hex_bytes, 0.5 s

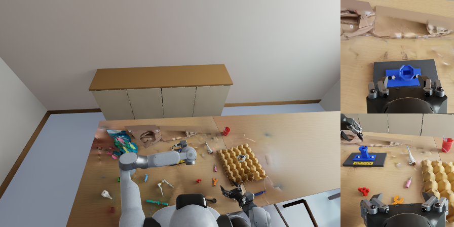R 357 1153 366, -26 57 78, 95 0 32, 90. L 59 1155 602, -10 86 50, 97 -1 23, 67. Camera 1290, -2 75 66, 100 2 0

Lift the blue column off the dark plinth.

8008008008008008000007DD88A8A08207E87F8421
